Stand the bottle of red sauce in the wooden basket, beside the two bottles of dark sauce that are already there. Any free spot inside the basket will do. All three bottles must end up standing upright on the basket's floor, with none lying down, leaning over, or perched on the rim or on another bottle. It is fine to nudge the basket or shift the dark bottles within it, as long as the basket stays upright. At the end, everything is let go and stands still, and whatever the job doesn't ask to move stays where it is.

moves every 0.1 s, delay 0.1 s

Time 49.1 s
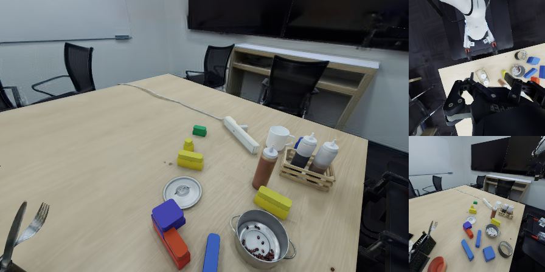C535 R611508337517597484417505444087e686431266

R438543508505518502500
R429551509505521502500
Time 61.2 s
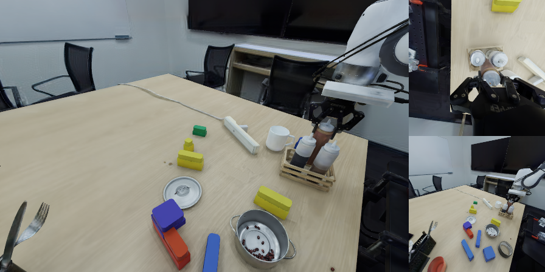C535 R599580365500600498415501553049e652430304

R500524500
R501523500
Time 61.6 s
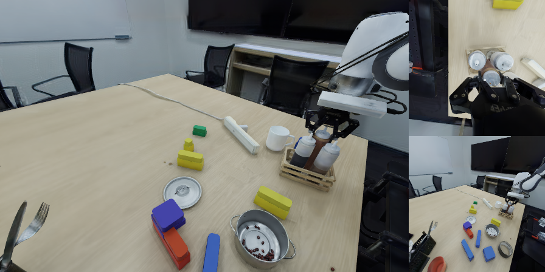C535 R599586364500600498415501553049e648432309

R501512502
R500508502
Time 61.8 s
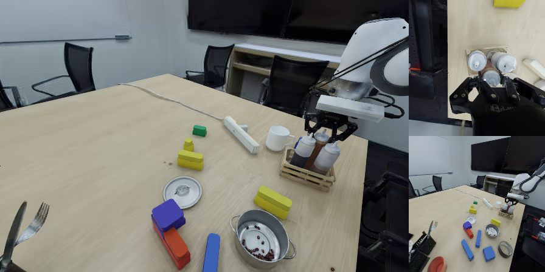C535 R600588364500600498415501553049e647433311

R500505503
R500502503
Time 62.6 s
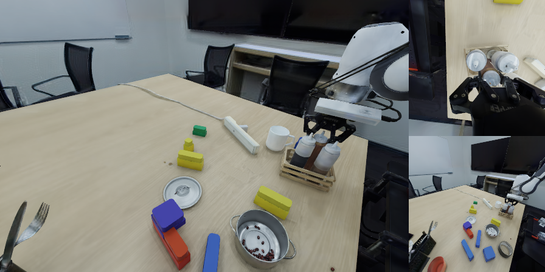C535 R600589365500600500415500553049e646434312

hold
hold
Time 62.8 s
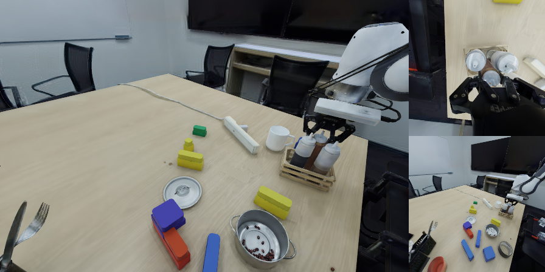C535 R599589365500600500415500553049e646434312

R501500498
R501500498
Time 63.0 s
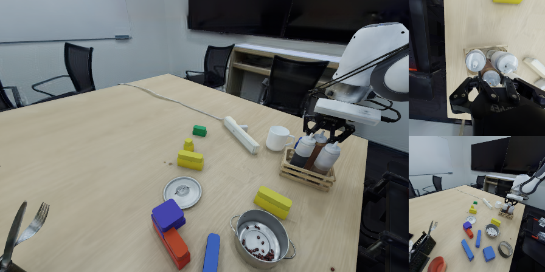C535 R599589365500600500415500553049e646434312

R501500498
R501500498499500500520
R501500498499500500520
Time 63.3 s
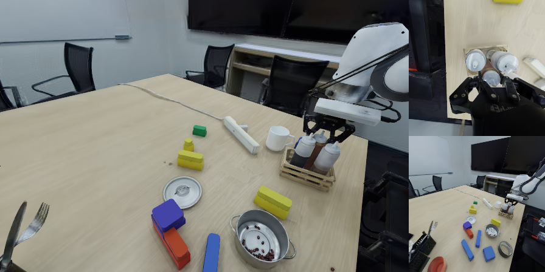C535 R599589365500600500415500553049e646434312

R501500498499500500520
R501500499499500500513
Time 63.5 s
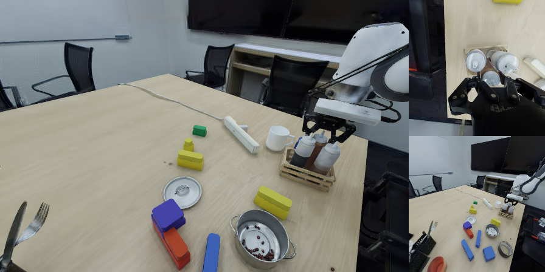C535 R599589365500600500415500553060e646434312

hold
hold
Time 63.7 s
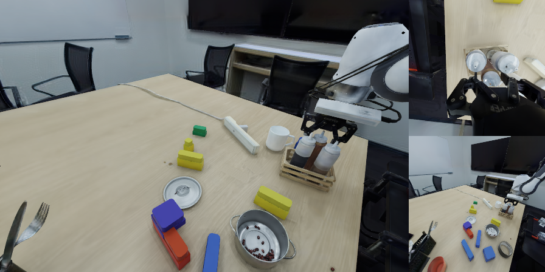C535 R599589365500600500415500553069e646434312

hold
hold
hold
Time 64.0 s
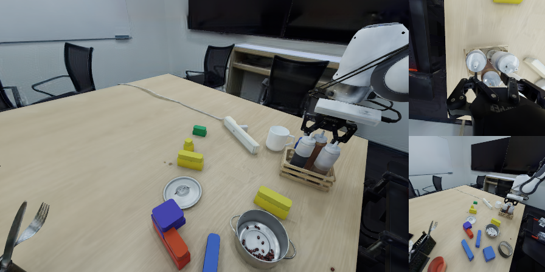C535 R600589365500600500416500554068e646434312

hold
hold
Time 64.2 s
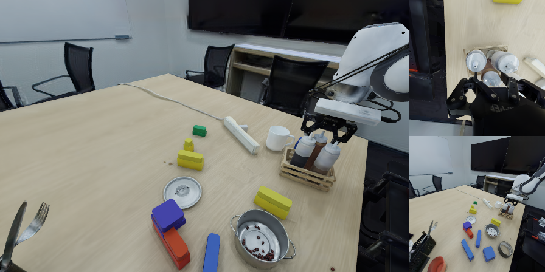C535 R600589365500600500416500554068e646434312

hold
R500494499
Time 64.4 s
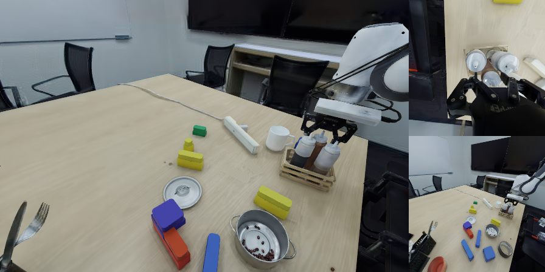C535 R599589365500600499416500554068e646434312

R500488499
R500472500
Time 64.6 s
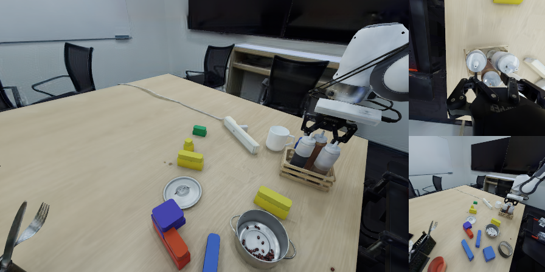C535 R600589364500600499415500553068e647434311

R500458501
R500444501
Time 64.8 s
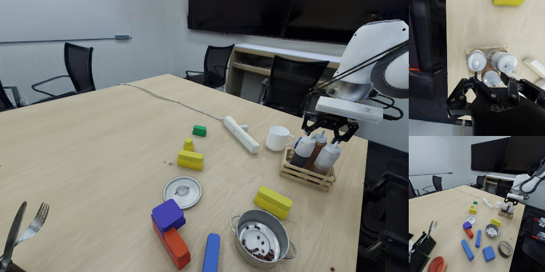C535 R600587364500600498415501553068e648433309

R500435501
R501439500501500500519
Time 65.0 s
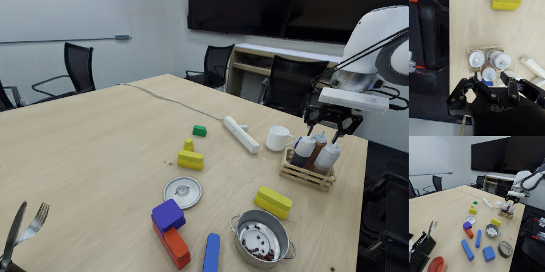C535 R599580364500600498415501553068e652430304

R501446500501500501519
R501460499501500501515
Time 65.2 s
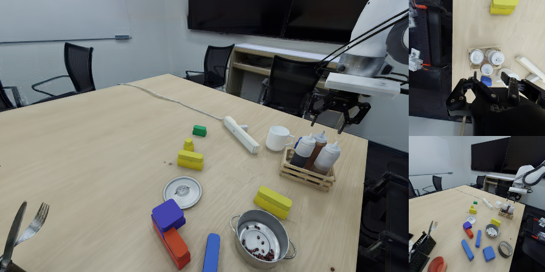C535 R599569365500600499415501553080e658428296

R501472500501500500507
R501485500
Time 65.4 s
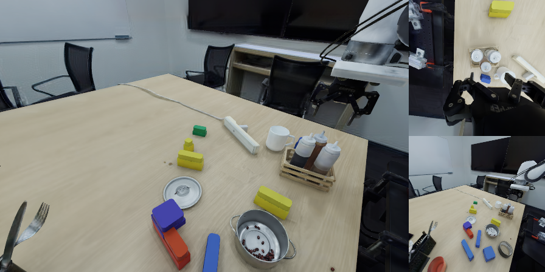C535 R600564364499600499415500553087e660427292

R500492500
R500497501
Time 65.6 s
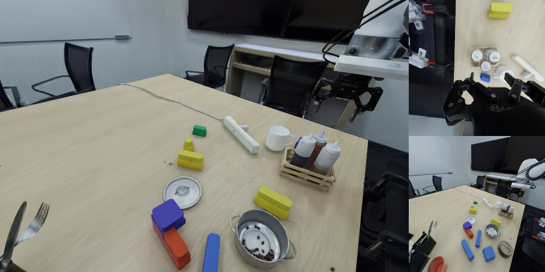C535 R600562364499600499415500553087e661427291

R500498501
R500498501
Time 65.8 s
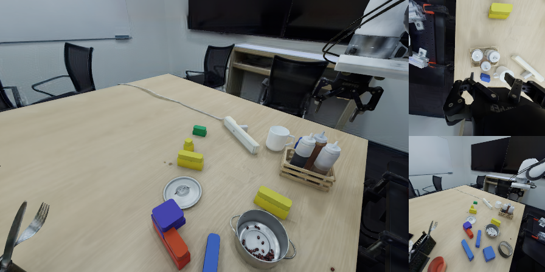C535 R600562364500600499415500553087e661427291

R500498501
R500498501
R499498501
R499498502
R499498502
R500499501
hold
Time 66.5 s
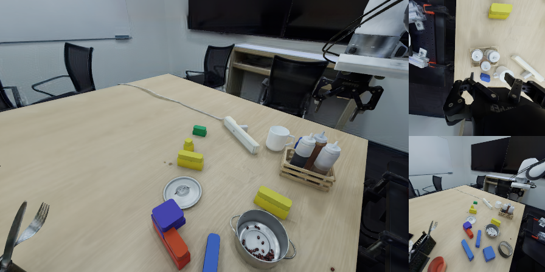C535 R599562364500600499415500553087e662427291

hold
hold
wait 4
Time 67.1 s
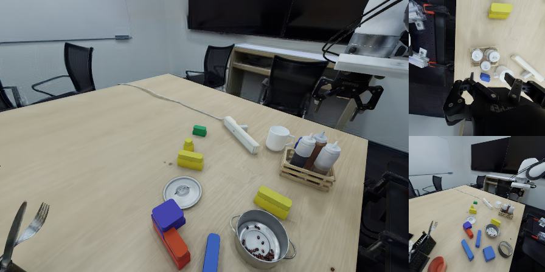C535 R600562364500600499415500553087e662427291

hold
hold
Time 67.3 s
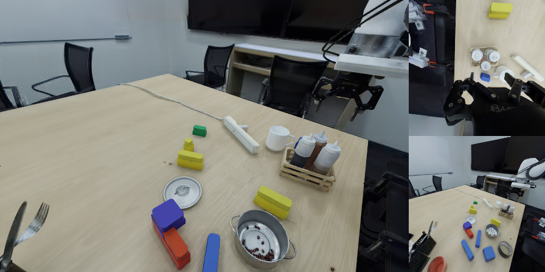C535 R600562364500600500415500553087e662427291

hold
hold
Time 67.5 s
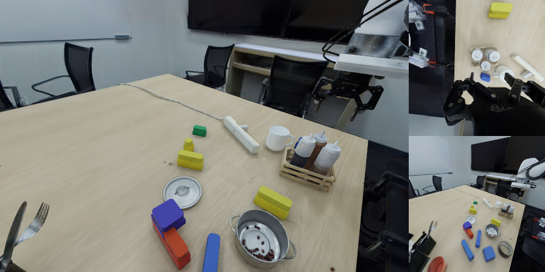C535 R600562364500600500415500553087e662427291

hold
hold
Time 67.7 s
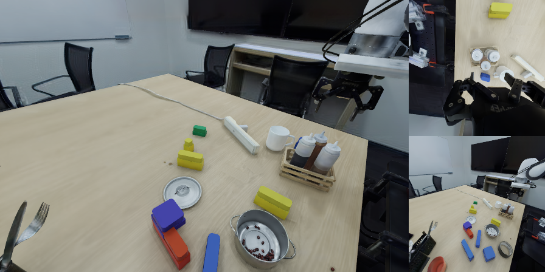C535 R600562364500600500415500553087e662427291

done
